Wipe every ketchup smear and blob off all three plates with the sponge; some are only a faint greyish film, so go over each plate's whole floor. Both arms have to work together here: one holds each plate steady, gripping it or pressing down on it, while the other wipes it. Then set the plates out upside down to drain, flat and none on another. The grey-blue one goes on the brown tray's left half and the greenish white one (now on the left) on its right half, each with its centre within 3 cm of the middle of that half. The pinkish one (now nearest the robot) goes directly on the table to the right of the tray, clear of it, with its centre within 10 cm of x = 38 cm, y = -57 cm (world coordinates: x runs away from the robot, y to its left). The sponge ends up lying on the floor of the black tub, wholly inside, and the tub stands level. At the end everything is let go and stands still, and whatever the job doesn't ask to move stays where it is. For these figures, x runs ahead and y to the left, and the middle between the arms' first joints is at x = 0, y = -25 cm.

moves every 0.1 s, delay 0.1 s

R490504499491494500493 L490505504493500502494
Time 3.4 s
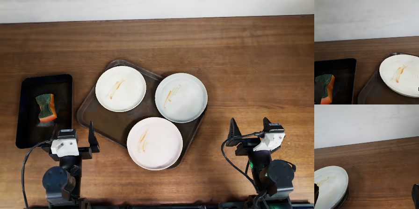C567 R561678311495512599599516503096 L436677310491511599599507509096

R479509498483489500493 L480509509485500503494
R470505498476485501486 L464518512475497501488
R465494498475482502489 L456513515472496499491
R464493499474482503485 L450514516471494495488
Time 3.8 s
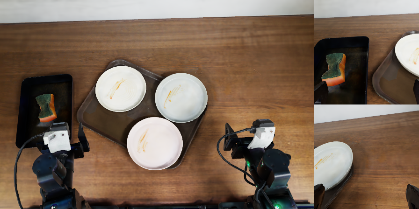C567 R554687310485543589598517509079 L423688311480541589598508518082

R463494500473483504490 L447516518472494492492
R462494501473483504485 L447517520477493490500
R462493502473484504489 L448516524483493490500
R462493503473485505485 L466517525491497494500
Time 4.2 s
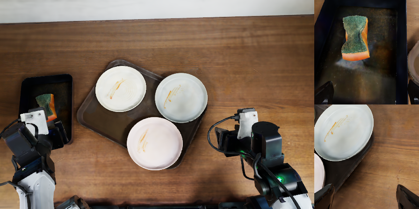C567 R544692308471573561596523517059 L406700315479573566596502528075

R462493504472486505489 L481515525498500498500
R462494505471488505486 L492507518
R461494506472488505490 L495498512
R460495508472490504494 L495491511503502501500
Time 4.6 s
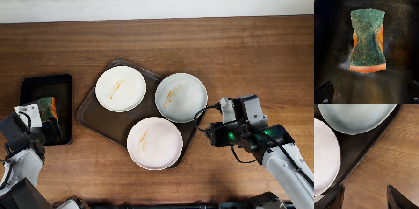C567 R534696307465591522593531518039 L402707319481576562596500530075

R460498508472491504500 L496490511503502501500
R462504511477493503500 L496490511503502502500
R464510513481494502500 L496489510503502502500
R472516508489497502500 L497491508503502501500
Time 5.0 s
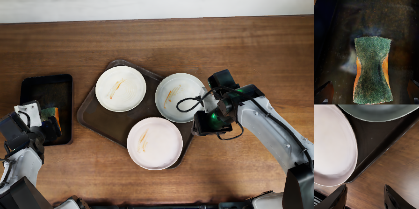C567 R524700309465593488592536515038 L401706320481576562596500530075

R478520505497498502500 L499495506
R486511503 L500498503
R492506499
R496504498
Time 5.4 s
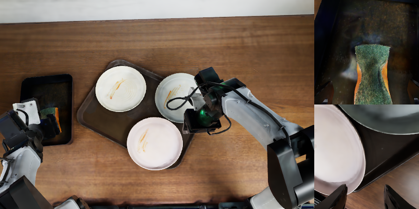C567 R520704310465593486592537516038 L401705321481575564596500528075

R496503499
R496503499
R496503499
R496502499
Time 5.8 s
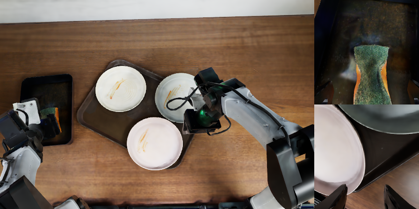C567 R520705310465593485592537516038 L401704322482574564596500528075

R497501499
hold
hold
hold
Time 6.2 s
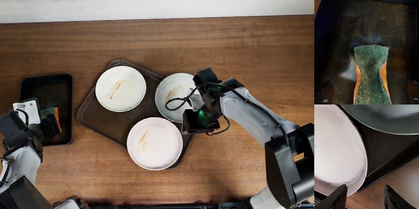C567 R519705310464592485591538515038 L401704322482574564596500528075

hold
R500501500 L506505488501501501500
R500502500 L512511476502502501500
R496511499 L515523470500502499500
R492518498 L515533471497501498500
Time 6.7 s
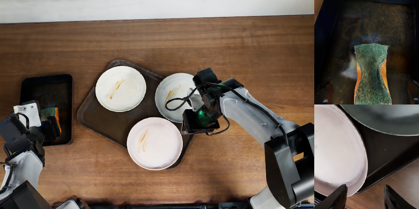C567 R518706310464592486591538516038 L402705318481572567596501527075

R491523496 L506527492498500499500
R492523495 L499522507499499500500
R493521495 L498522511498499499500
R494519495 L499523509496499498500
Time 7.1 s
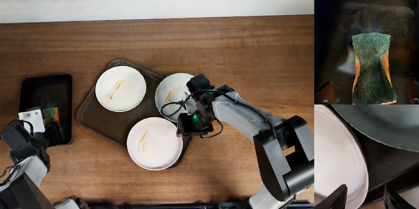C567 R515714309464592485591538517038 L402712320481571568597502525075

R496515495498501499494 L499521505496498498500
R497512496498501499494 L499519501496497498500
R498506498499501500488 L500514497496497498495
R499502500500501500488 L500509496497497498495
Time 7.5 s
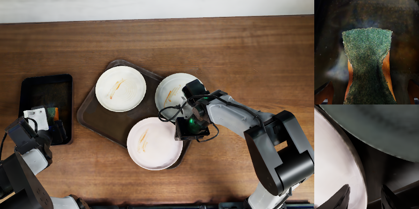C567 R513719308464592484591538516027 L402718321483573566597501525072

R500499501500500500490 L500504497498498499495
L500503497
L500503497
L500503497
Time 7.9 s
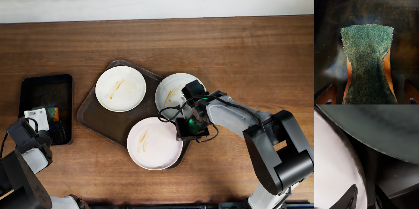C567 R513719308464592484591538515018 L402718321483573566597500525068

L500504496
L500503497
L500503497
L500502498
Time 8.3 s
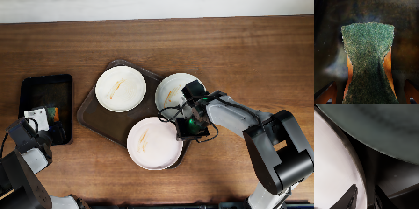C567 R513719308464592484591538515018 L402718321483574565597500526068

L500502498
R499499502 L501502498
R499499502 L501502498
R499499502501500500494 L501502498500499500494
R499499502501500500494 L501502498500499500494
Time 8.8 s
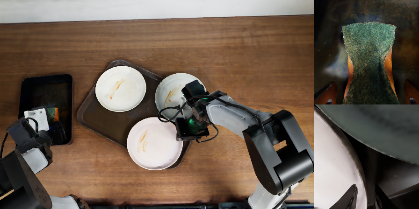C567 R513719308464592484591538515015 L402718321482574565596501526065

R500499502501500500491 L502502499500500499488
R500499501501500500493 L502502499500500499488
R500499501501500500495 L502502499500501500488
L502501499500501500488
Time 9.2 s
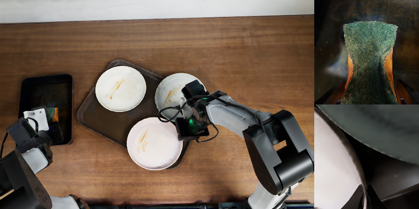C567 R513719308464592484591538515004 L401718321481574564596500527049

L502501499500501500488
L502501499500501500488
R500499501500500500504 L502501499500501500488
L502501499500501500494
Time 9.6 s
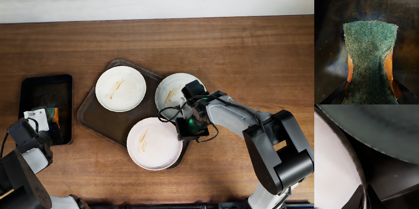C567 R513719308464592484591538515004 L401718321481574565596501527044

L502501499500501500494
L502499499499501499494
L502497499499501499504
L505481496497501498500
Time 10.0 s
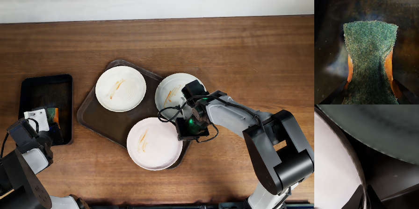C567 R513719308464592484591538515004 L402719320482575564596500527044

L507465494496501496500
L510442499500504499500
L511426507504507502500
L528428511509516504500
